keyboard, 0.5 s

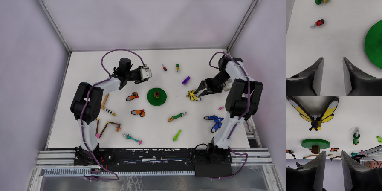R 297 874 488, -37 93 -10, 22 -1 -97, 29. L -4 863 605, 84 41 35, 16 44 -88, 33. Camera 968, -3 88 48, 100 3 0

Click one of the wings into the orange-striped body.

R> a3 r2 w34 L> a46 f15 w24 k13 q11 j8
